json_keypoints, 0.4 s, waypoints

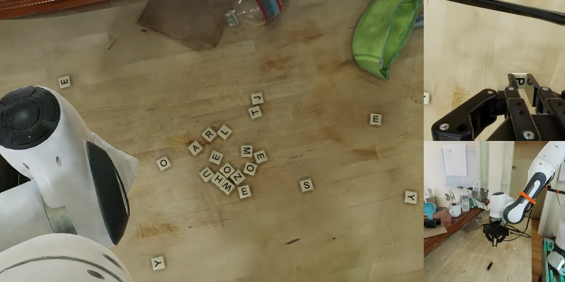R 408 122 56, 0 1 -100, 96 27 0, 17. Camera 219 -35 893, 28 -4 -96, -13 -99 0
{"arm": {"points": [408.0, 121.4, 175.6, 390.1, 117.0, 55.5, 425.9, 127.1, 55.6]}}

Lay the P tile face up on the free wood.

{"arm": {"points": [412.3, 135.1, 152.0, 402.1, 133.6, 32.0, 422.2, 136.5, 32.0]}}
